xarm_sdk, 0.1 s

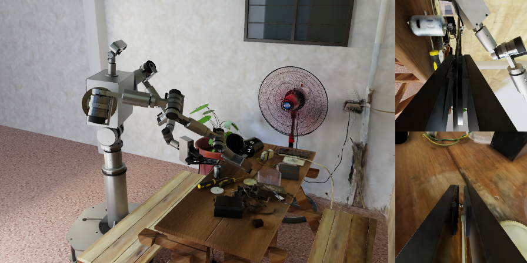R 696 -119 39, 52 53 -67, 71 -70 0, 6. L 434 -114 95, 67 -74 0, 0 0 100, 6. Camera 617 -1835 875, -10 93 -34, 99 11 0
right.set_servo_cartesian([695.8, -119.5, 38.6, -179.7, -48.0, 45.0])
right.set_gripper_position(76)
left.set_servo_cartesian([434.5, -113.9, 94.5, 90.0, 0.1, 42.3])
left.set_gripper_position(76)

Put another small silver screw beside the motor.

right.set_servo_cartesian([691.8, -125.1, 72.6, -179.9, -48.8, 44.8])
right.set_gripper_position(51)
left.set_servo_cartesian([434.5, -113.8, 94.5, 90.0, 0.1, 42.3])
left.set_gripper_position(5)
